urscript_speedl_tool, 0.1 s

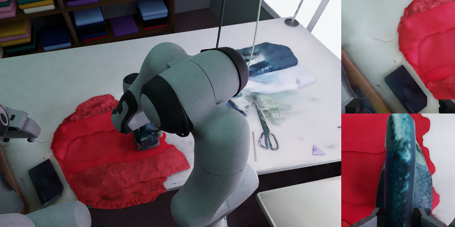R -129 860 549, 0 100 -3, 92 1 40, 23. L -560 744 409, 0 100 -1, 100 0 0, 78. Camera 979, 0 82 58, 100 0 0

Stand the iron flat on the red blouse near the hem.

speedl(in_tool([0.000, 0.000, 0.000, 0.03, 0.00, -0.03]), a=5) # right
rq_move(85) # right
speedl(in_tool([0.000, 0.000, 0.000, 0.00, 0.00, 0.00]), a=5) # left
rq_move(0) # left
